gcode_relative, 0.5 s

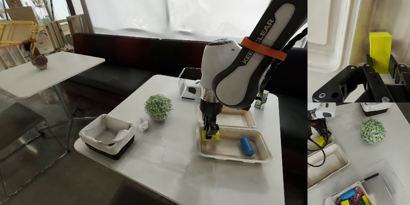R 436 -5 47, -1 0 -100, -62 78 1, 29. Camera 270 464 523, 56 -61 -56, -77 -64 -8

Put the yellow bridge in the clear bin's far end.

G91 G1 X68.2 Y-78.5 Z55.1 A1.5 B0.4 C-6.0 S0.5
